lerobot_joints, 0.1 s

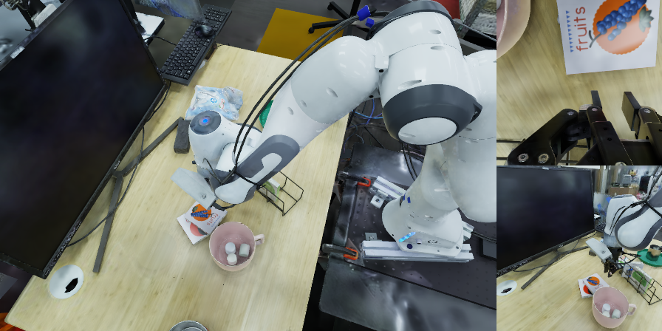R joints 24 25 -13 -125 11 150 114, 547 91 66, 0 -1 -100, 92 -39 0, 29. Camera 319 494 972, 17 -49 -85, -95 -32 0
{"j1.pos": 23.9, "j2.pos": 25.2, "j3.pos": -13.4, "j4.pos": -125.4, "j5.pos": 11.2, "j6.pos": 149.9, "j7.pos": 113.7, "grip.pos": 33}

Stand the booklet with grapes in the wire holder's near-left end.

{"j1.pos": 24.0, "j2.pos": 26.6, "j3.pos": -13.4, "j4.pos": -127.1, "j5.pos": 13.9, "j6.pos": 152.5, "j7.pos": 118.3, "grip.pos": 50}
